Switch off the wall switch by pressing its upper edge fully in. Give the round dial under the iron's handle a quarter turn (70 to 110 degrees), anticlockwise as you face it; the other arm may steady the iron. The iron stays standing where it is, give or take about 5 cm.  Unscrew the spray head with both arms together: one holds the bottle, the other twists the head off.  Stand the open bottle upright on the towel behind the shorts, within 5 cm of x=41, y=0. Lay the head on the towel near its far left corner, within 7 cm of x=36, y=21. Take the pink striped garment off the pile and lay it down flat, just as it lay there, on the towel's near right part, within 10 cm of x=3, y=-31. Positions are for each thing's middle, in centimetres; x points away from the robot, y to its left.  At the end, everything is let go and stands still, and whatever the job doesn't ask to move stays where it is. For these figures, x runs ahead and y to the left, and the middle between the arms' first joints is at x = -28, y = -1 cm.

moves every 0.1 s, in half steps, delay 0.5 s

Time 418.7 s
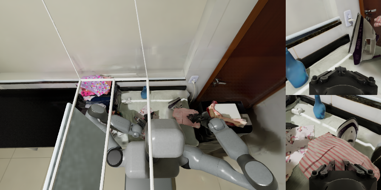C558 R596775371467578553582497556021e630665254 L530793391554535577573525437000e414720353

R485574490
R489560493
R496552498
R498552498
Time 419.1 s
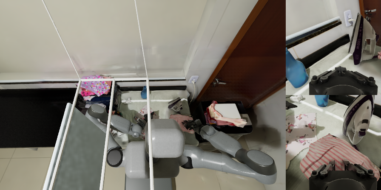C558 R591801367466578552582498557021e643676266 L530793391554535577573525437000e414720353

R500552500
R498550500
R498544500
R498538498
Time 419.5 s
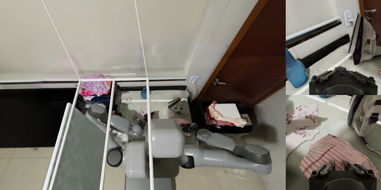C558 R588816365465578551582499558021e650686275 L530793391554535577573525437000e414720353

R500522500
R502508500
hold
hold
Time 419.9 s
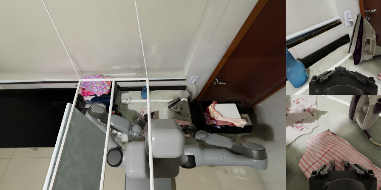C558 R588826365465578551582499558021e653694279 L530793391554535577573525437000e414720353

R502500502500502500525
R502500502500502500525
R502500500500500500520
R502500500500500500506
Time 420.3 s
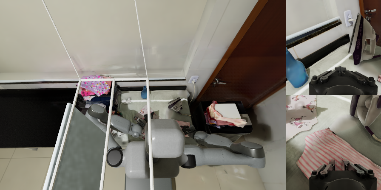C558 R588829365465578551582499558021e654698281 L530793391554535577573525437000e414720353

hold
hold
hold
hold
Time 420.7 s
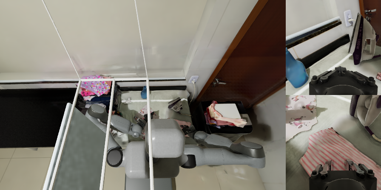C558 R588829365465578551582500557041e654698281 L530793391554535577573525437000e414720353

hold
R500482500
R500464500
R498436502
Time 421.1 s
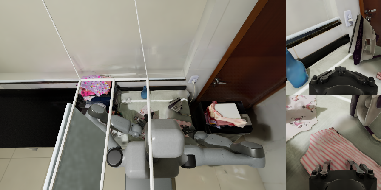C558 R588829365465578551582500557044e654698281 L530793391554535577573525437000e414720353

R498418504
R500416504
R500424504
R500444504
R500460504
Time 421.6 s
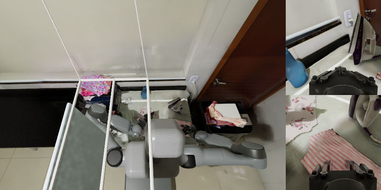C558 R589825364465579551582500557044e653694279 L530793391554535577573525437000e414720353

R498480502
R498492500
R496498500
R494498501
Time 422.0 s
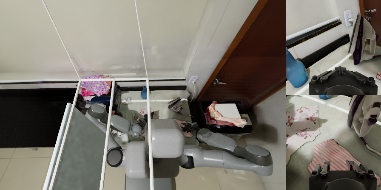C558 R588811364465578551582500557044e648682272 L530793391554535577573525437000e414720353

R494498499
R494498499
R496498500
hold
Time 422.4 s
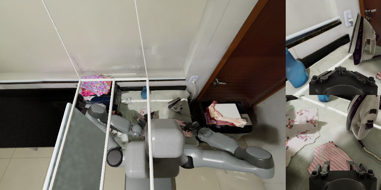C558 R589807365465578551582499557044e646679270 L530793391554535577573525437000e414720353

hold
hold
hold
hold
hold
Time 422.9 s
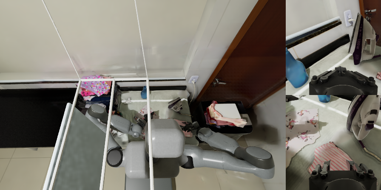C558 R589807365465578551582499557044e646679270 L530793391554535577573525437000e414720353

hold
hold
hold
hold
